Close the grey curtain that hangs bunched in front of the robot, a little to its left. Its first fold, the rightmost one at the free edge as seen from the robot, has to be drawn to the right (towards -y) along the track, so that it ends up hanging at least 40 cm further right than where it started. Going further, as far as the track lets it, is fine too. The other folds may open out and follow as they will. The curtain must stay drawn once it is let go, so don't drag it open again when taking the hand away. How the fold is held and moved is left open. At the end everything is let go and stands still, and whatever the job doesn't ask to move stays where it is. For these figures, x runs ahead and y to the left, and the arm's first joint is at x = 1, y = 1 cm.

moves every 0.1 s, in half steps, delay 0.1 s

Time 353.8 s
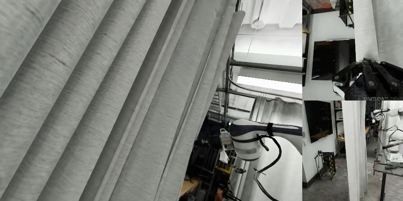C488 R556490475426548547445499416004e655458341

R504498499502500502540
R504498497502500502540
R509498494502500502540
R509506484500498500540
R529506463500496500540
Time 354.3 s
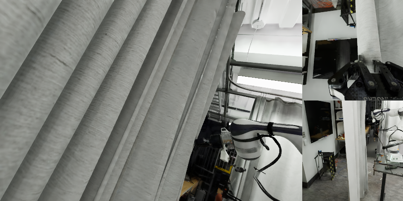C488 R557488477426547549445500417028e655458341

R549502449500496500540
R548506445498496500540
R547504439498494500536
R535504440496494503527
R526502439496492503517
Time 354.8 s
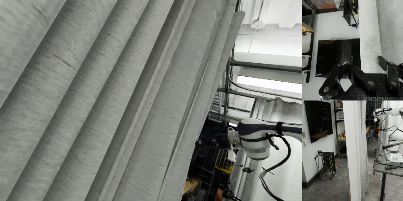C488 R566484475428548551443501418074e658457335

R521504443496492503508
R517506445496492503500
R512510451497494505500
R508512451497494505500
R506514452496494503500
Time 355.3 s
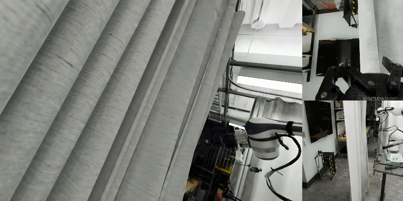C488 R571481471428547550443501418088e661458330

R504512452496494503500
R505512454496494503500
R501514457496494503500
R498518460496494503500
R494520462496494503500
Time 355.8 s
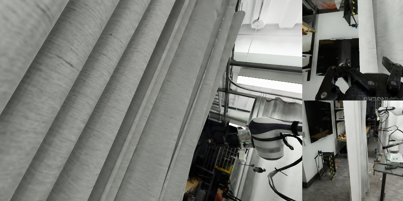C488 R574479469428547550444502417088e662458328

R492522463496494503500
R493522465496494503500
R493522465496494503500
R494518469496494503500
R495512476
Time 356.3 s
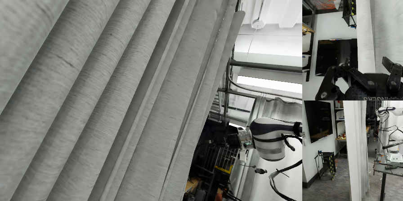C488 R573481467427548549445501417088e664459327

R497506486
R499502496
hold
R499500504
R499500504
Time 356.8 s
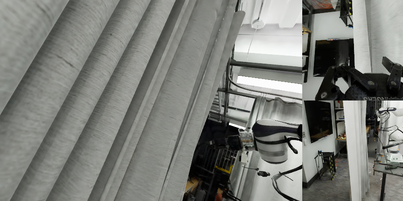C488 R573482464425547547446499416088e666460325

R499500504
R499500504
R499500504
R499500504
R499500504
R499500504
R499500504
R499500504
R501500506
R501498506
R501498506
R501498504
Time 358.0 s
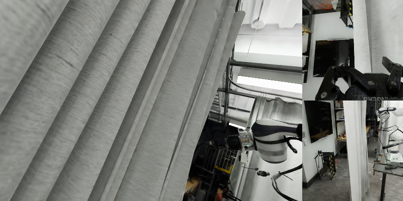C488 R573482464426547547446500416088e665460325

hold
hold
hold
hold
hold
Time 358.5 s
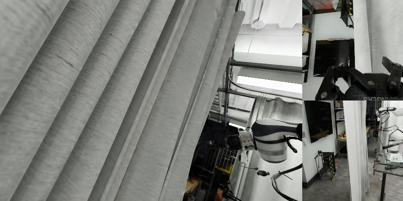C488 R573482464426547548446500416088e665460325

hold
hold
hold
hold
hold
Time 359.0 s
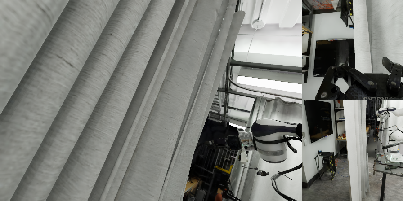C488 R573482465426547548446500416088e665460326

hold
hold
hold
hold
hold
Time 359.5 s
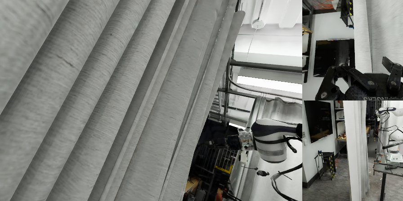C488 R573482465426547548446500416088e665460326

done
